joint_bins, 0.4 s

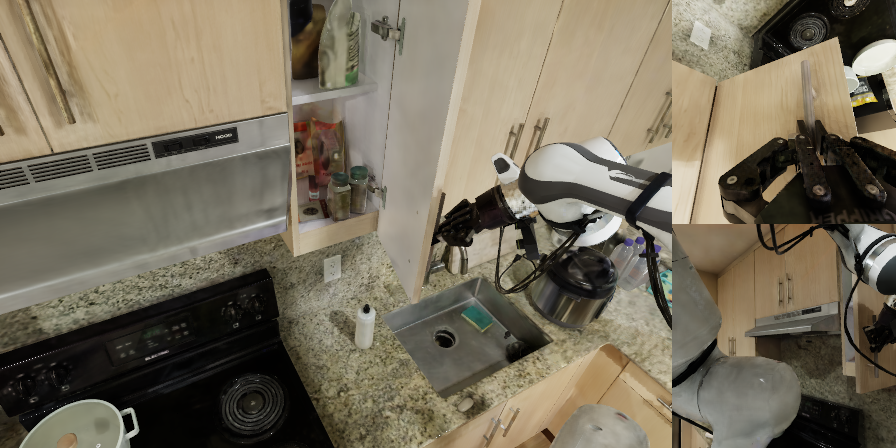R joints 28 -41 -45 -142 21 130 -78, 468 -38 734, 43 60 -67, -81 58 0, 13. Camera -85 388 1282, 74 -28 -61, -34 -94 1

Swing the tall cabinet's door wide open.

141 138 105 148 128 109 110 1
